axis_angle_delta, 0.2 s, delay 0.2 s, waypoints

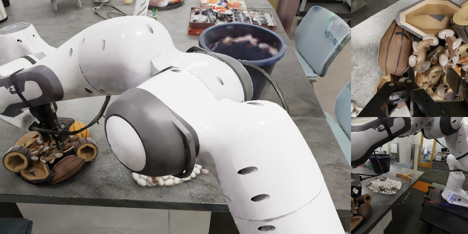R 500 535 86, 0 0 -100, 51 86 0, 52. Camera -124 199 717, 76 -1 -65, 0 -100 1

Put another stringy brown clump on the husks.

position: 0.8 -2.3 3.6; rotation: -0.06 0.14 0.99 5.2; gripper: 5.2
